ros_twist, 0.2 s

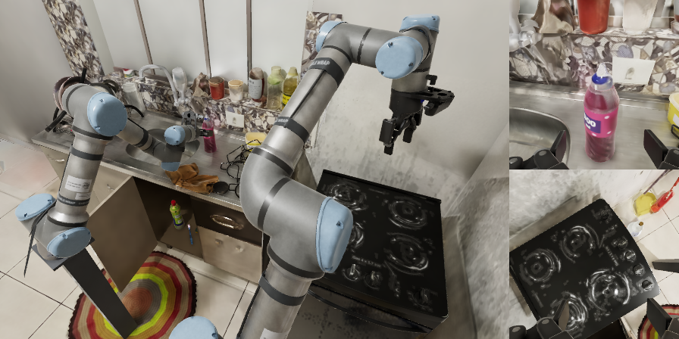R 632 -572 1143, -6 -17 -98, -95 31 0, 87. L 744 307 801, 80 33 -50, 37 -93 -1, 88. Camera -116 -616 1628, 62 43 -66, 57 -82 0

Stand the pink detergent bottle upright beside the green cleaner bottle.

right_twist: {linear: {x: 0.000, y: 0.000, z: 0.000}, angular: {x: 0.00, y: 0.00, z: 0.00}}
right_gripper: {position: 0.088}
left_twist: {linear: {x: 0.049, y: 0.019, z: -0.019}, angular: {x: 0.00, y: 0.00, z: 0.00}}
left_gripper: {position: 0.087}
